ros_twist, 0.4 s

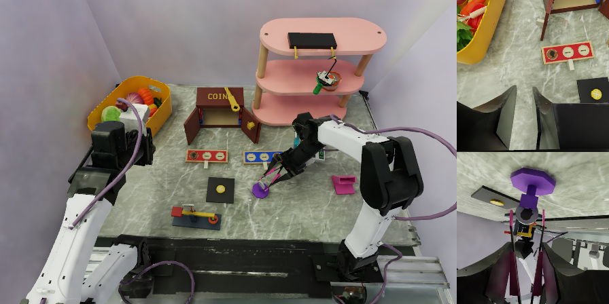R 258 -94 90, -20 54 -82, -79 -58 -19, 36. L 271 277 233, 86 -13 -50, -15 -99 1, 18. Camera -144 44 846, 55 1 -83, 2 -100 1

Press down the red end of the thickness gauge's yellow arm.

right_twist: {linear: {x: -0.001, y: 0.000, z: 0.001}, angular: {x: 0.00, y: 0.00, z: 0.00}}
right_gripper: {position: 0.033}
left_twist: {linear: {x: 0.000, y: 0.000, z: 0.000}, angular: {x: 0.00, y: 0.00, z: 0.00}}
left_gripper: {position: 0.018}
